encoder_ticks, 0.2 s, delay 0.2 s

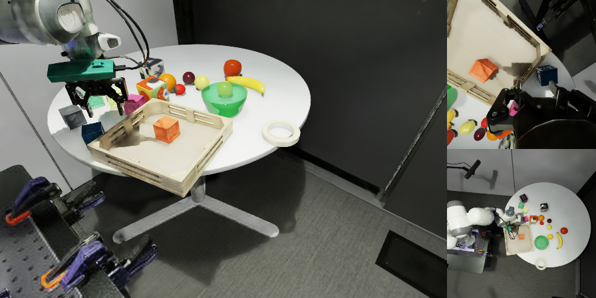R joints 5 19 18 -141 -14 158 -15, 429 208 94, -2 1 -100, -78 63 2, 77. Camera 190 -440 483, 57 50 -65, 65 -76 -1
2104,2260,2257,446,1891,3843,1880,77

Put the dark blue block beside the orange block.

2127,2235,2275,397,1852,3873,1846,78
